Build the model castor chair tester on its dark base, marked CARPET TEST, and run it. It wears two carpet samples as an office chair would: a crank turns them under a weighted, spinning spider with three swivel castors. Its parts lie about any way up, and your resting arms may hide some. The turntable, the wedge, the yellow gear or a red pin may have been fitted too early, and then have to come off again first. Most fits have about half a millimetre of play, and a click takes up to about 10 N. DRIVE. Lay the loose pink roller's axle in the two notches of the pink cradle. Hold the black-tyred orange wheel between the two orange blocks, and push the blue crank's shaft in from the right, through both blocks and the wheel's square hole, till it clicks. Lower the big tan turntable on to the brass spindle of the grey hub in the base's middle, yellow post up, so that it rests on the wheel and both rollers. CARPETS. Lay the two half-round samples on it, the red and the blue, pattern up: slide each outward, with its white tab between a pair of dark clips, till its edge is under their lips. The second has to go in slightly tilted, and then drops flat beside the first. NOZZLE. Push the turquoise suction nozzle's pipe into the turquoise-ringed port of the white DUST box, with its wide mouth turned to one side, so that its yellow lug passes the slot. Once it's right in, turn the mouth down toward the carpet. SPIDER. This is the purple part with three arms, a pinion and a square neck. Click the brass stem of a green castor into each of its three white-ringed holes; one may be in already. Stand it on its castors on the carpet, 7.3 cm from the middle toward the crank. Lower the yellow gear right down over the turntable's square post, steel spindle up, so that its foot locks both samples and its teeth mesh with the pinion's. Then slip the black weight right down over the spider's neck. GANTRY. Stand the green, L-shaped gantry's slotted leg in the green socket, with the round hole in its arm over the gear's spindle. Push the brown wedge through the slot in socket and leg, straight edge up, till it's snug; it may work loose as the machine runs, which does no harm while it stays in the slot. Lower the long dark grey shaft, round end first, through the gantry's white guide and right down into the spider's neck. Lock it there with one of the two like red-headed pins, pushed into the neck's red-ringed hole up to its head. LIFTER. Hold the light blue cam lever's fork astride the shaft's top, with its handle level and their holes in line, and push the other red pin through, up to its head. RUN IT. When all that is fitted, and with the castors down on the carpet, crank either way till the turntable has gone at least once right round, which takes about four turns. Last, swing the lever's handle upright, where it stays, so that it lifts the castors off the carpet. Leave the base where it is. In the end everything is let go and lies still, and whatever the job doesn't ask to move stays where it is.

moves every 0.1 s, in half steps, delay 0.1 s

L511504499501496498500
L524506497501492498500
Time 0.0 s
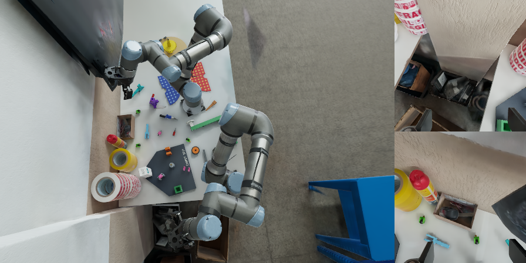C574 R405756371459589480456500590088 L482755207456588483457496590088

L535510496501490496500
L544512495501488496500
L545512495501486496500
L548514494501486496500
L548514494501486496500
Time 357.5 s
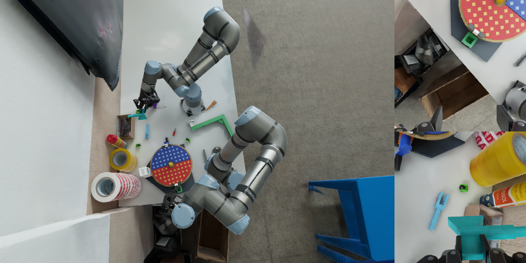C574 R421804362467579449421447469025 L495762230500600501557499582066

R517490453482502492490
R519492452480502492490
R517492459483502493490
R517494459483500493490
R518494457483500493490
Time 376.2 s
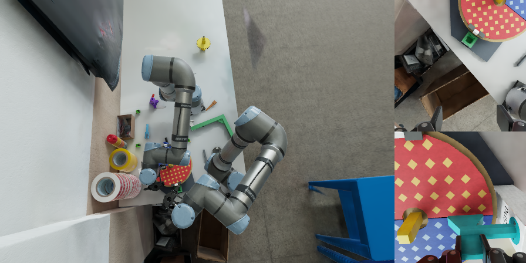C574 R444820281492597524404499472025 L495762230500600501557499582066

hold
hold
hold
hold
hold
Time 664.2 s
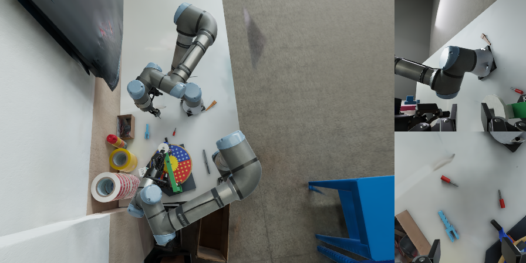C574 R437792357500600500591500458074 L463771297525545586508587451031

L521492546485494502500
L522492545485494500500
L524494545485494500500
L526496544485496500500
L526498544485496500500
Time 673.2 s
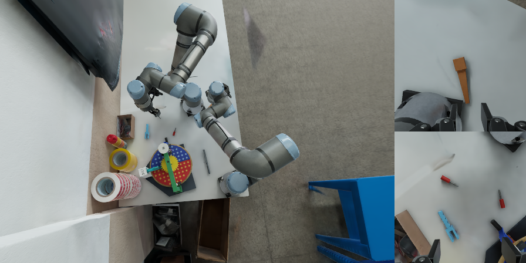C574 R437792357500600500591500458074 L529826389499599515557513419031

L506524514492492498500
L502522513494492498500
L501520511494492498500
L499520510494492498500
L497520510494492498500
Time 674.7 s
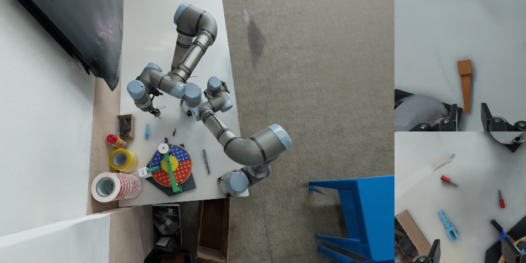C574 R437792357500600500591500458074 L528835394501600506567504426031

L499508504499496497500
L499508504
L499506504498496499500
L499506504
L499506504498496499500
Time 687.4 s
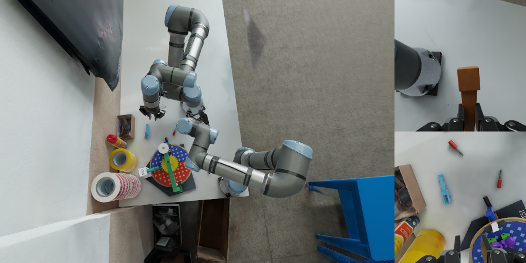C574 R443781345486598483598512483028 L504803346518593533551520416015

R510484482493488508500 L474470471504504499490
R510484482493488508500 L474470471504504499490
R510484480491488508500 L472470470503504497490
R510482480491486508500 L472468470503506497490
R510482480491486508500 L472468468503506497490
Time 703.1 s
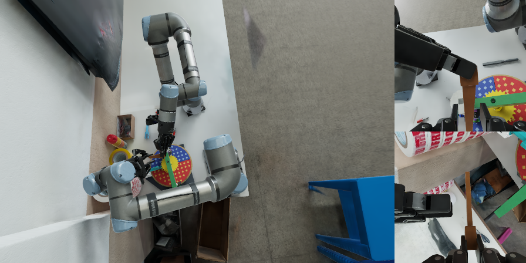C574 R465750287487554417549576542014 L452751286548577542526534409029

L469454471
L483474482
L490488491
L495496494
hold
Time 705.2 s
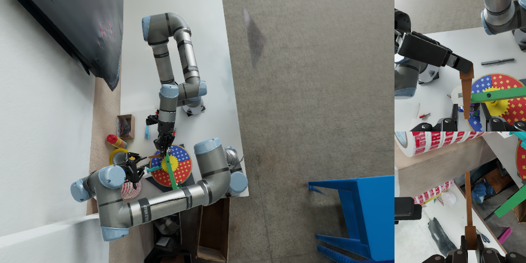C574 R465750287487554417549576542014 L448743281548577542526533409029

L543486490496486499500
L543486488496486501500
L545486489494486500500
L545488489494486500500
L545488489494486498500
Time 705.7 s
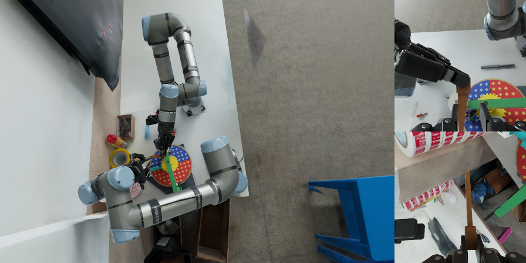C574 R465750287487554417549576542014 L455741280545578544533531411029

L544488487494486498500
L545488485494486498500
L545488485494486498500
L545490483496486501500
L545490483496486501500
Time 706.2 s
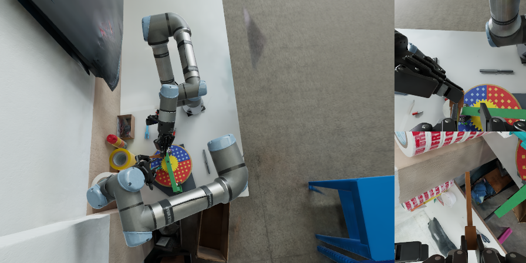C574 R465750287487554417549576542014 L462739279543579544539528412029

L545490483496486501500
L545490483494486498500
L543490482494486498500
L544490480494486498500
L544490480494486498500
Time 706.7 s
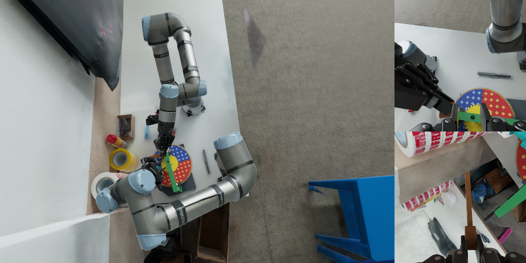C574 R465750287487554417549576542014 L468737276539580545545526415029

L545490478494488498500
L545492478494488498500
L545492478494488498500
L546492479494486498500
L544492480496486499500
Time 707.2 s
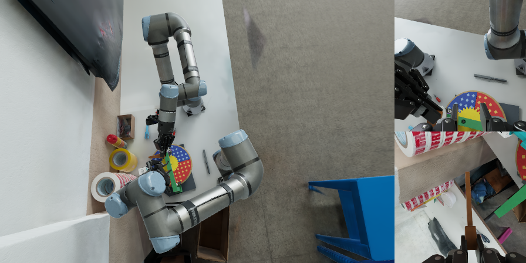C574 R465750287487554417549576542014 L475735273537581545551523417029

L545492478496486499500
L545492478496486499500
L545492478494488498500
L545494476494488498500
L543494476494488498500
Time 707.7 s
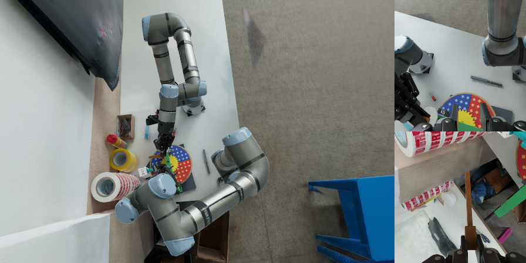C574 R465750287487554417549576542014 L481734270534582546557521420029

L543494476494488498500
L543494476494486498500
L543494476494486498500
L543494476494486498500
L543494476494488498500
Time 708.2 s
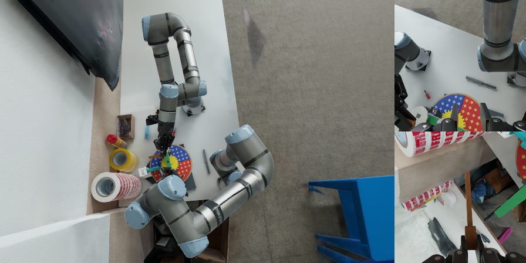C574 R465750287487554417549576542014 L487733267532583545561519423029

L543496476494488498500
L543496476494488498500
L544496474496488499500
L544496474496488499500
L544496474496488499500
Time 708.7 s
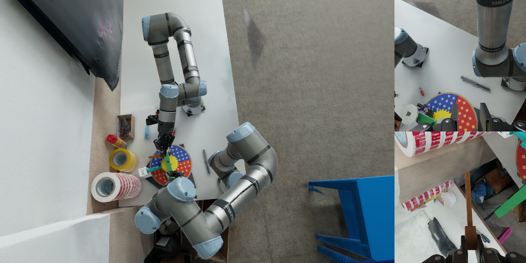C574 R465750287487554417549576542014 L494732263529585545567516427029

L543496476494488498500
L542496473494488498500
L542496473494488498500
L542496473494488498500
L542498473494488500500
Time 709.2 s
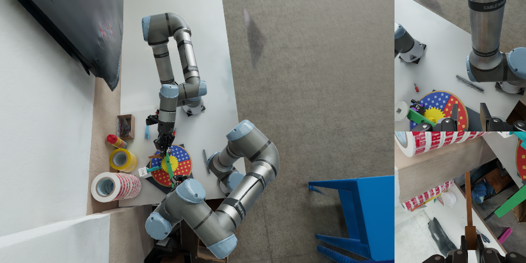C574 R465750287487554417549576542014 L500731260526586544571513431029

L544498474496488501500
L544498474496486501500
L544498474496486499500
L542498473494488498500
L542498473494488498500
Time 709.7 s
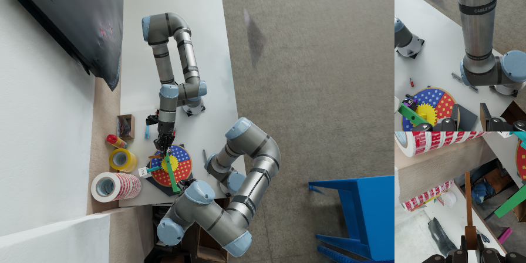C574 R465750287487554417549576542014 L507730256523587543576512436029

L542500473494488498500
L542500473494488498500
L542500473496488499500
L543500471496488499500
L543500471496488499500
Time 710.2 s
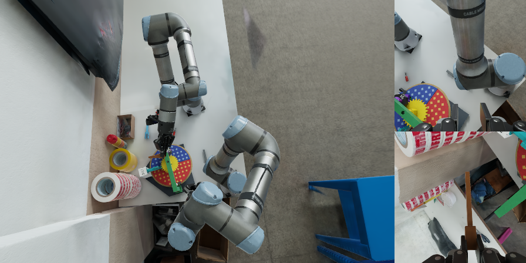C574 R465750287487554417549576542014 L513730252521588542580509441029

L543500471494488498500
L542500473494488498500
L542500473494488498500
L542500473494488498500
L542502473496488499500
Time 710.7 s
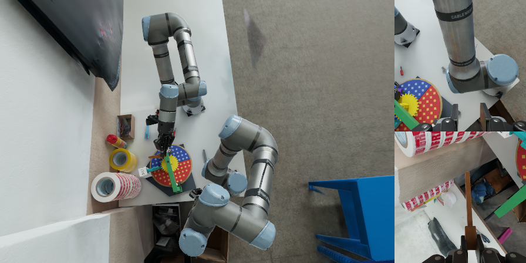C574 R465750287487554417549576542014 L519730248519589541583507445029

L543502471496488499500
L543502471496486499500
L543502471494486498500
L543502471494486498500
L540502473494488500500
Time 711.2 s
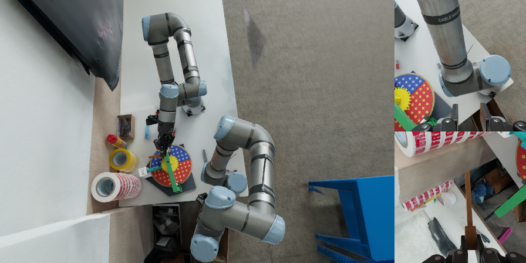C574 R465750287487554417549576542014 L525730244517590540587505451029

L540504473494488500500
L543504471494488500500
L543504471496488499500
L543504471496488499500
L543504471496488499500
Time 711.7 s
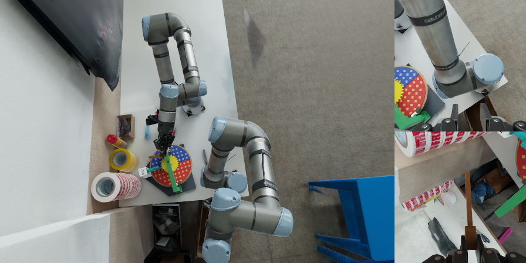C574 R465750287487554417549576542014 L532730240514592538590504457029

L543504471494488498500
L543504471494488498500
L543504471494488498500
L543506471494486498500
L542506473494486500500
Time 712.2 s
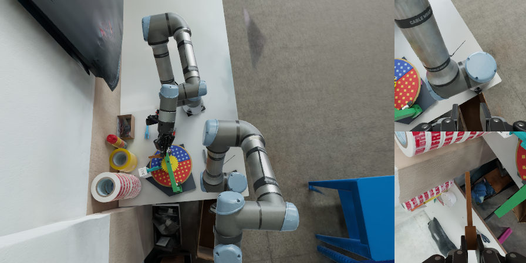C574 R465750287487554417549576542014 L538731235513593536593502463029

L542506473494486500500
L542506473496488501500
L543506471496488499500
L543508471496488499500
L543508471494488498500
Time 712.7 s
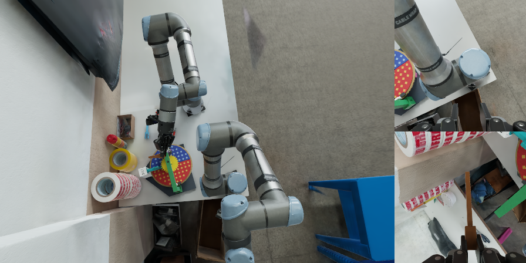C574 R465750287487554417549576542014 L543731232510593534595501468029

L542508473494486498500
L542508473494486498500
L542508473494486498500
L542508473494486500500
L544508474494488500500
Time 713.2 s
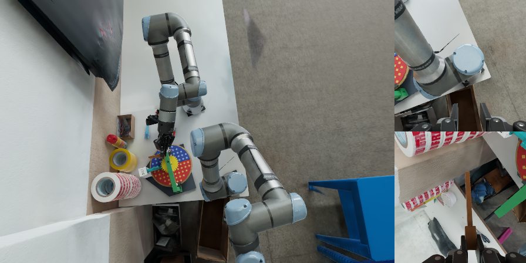C574 R465750287487554417549576542014 L550732227509594532597499476029

L544510474496488501500
L544510474496488499500
L544510472496486499500
L542510473494486498500
L542510473494486498500
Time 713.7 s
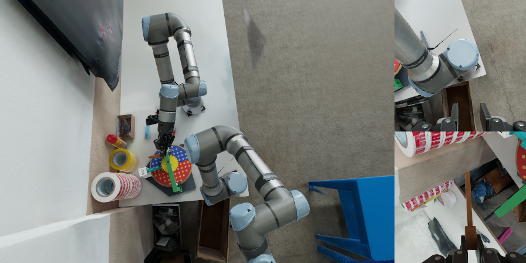C574 R465750287487554417549576542014 L555733224507595530598498482029

L544510474494486498500
L544512474494486498500
L544512474496486501500
L543512476496486501500
L543512476496486501500
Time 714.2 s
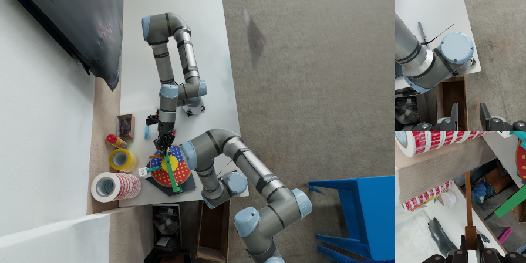C574 R465750287487554417549576542014 L562735219506596527599497490029

L544514474494486500500
L544514474494488498500
R509504497503500503490 L544514474494488498500
R517510493505498504490 L543514476494486498500
R527514488506496506490 L543516476496486501500
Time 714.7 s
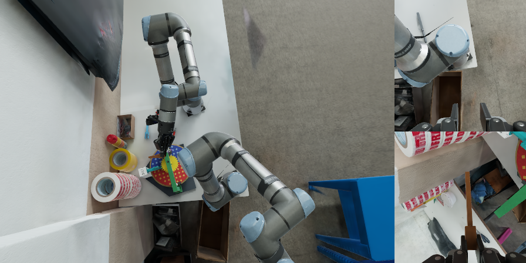C574 R466751287487555417548576543014 L569737216504597524600496497029

R532516485508496507490 L543516476496486501500
R536520484508496507490 L543516476496486501500
R537522482508494507490 L543516476496486501500
R537522482508494507490 L543516476494486500500
R537520482508494509490 L543516476494486498500
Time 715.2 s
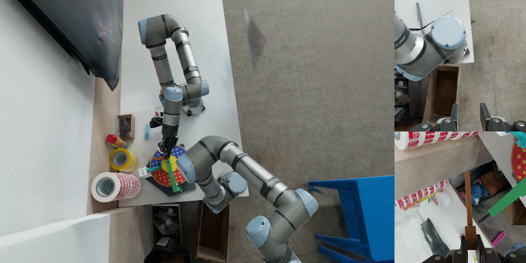C574 R470753285487557419545576547014 L575739212503598522600496504029

R537522482510494509490 L543518476494486498500
R537522482510494509490 L543518478494486498500
R537522482510494509490 L543518478496486501500
R539522483510494509490 L545520478496484501500
R539522483510494509490 L545520478496484501500
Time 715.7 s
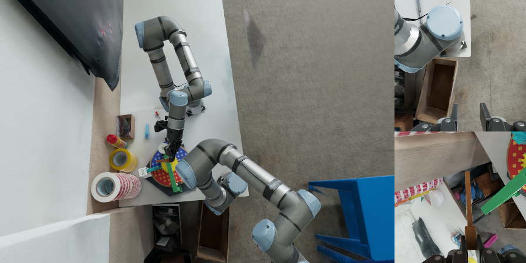C574 R476757283487561422540576552014 L581741209502598519599496512029

R539522483510494509490 L545520478494484500500
R537522482510494509490 L545520478494484498500
R536522484510494509490 L543520478494486498500
R536524484510494509490 L542520480494486498500
R536524484510494509490 L542522480496486499500
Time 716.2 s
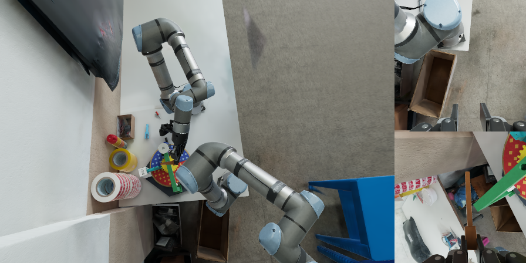C574 R481760280486564424535575556014 L587743206501599516598496519029

R536524484510494509490 L543522482496484501500
R536524484510494509490 L543524482496484501500
R536524484512494510490 L543524482496484501500
R536526484512494510490 L543524482494484500500
R536526484512494510490 L543524482494484498500
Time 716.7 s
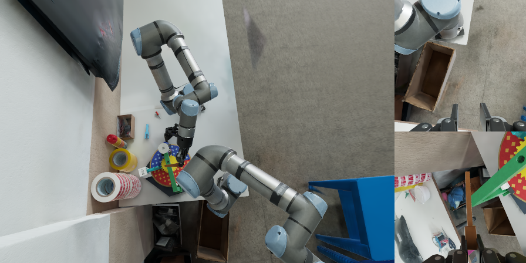C574 R486764278485567427529573561014 L593746203500599513596496526029

R536524486510494509490 L543524482494484498500
R534524485510494509490 L543524482494484498500
R533526487510494509490 L543524482496486501500
R531526487512492510490 L543526484496486501500
R531526487512492510490 L543526484496484501500
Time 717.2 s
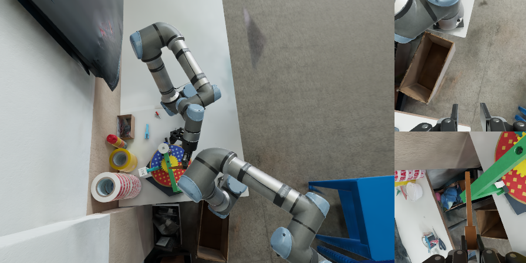C574 R492768276484571431523571567014 L600750200500600510594496535029

R531526487512492510490 L543526484494484500500
R531526487512492510490 L543526484494484498500
R531526487512494510490 L542528486494484498500
R531526489509494511490 L542528486496484499500
R529526488509494511490 L542528486496484499500
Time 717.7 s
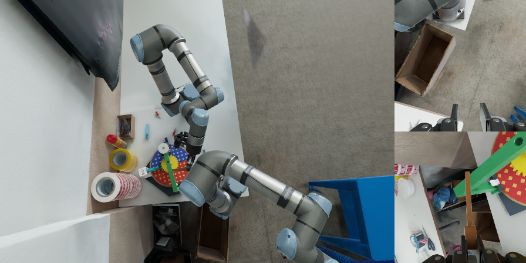C574 R496773274483574435517567572014 L606753198500600507591497542029

R526528489509494511490 L542528488496484501500
R526528489512494510490 L542530488494484500500
R524528491512494510490 L542530488494484500500
R524528491512492510490 L542530488494484498500
R524528491512492510490 L543530490496484499500
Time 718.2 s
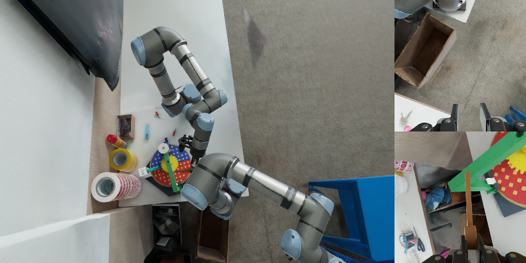C574 R500777272480576439511564576014 L612757196500600504587498550029

R524530491512492510490 L543530490496484499500
R524528491510494509490 L541530490496484499500
R524532491511494512490 L532524493496488501500
R524536491513492512490 L523518495497492501500
R522538490513492512490 L513512498
